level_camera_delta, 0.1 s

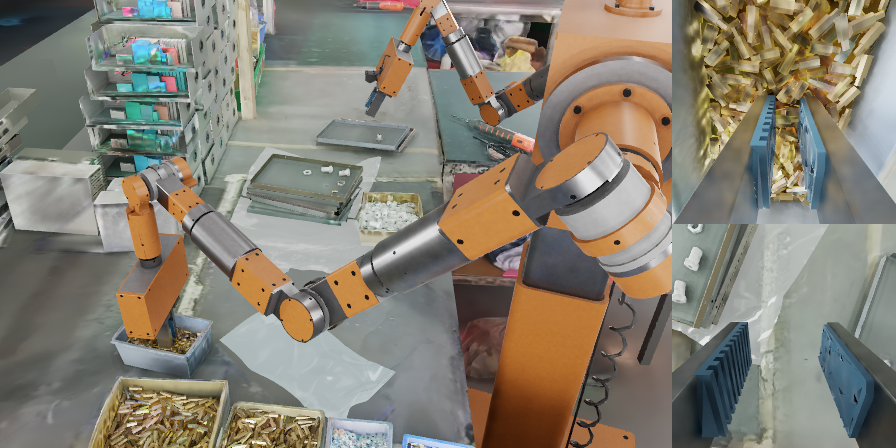R 86 573 1394, -43 90 1, 1 0 100, 37. L -290 720 745, 0 100 1, 14 -1 99, 12. Camera 760, 0 55 83, 100 0 0

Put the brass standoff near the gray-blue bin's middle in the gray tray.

R500500500500500500501 L502478501500500500494
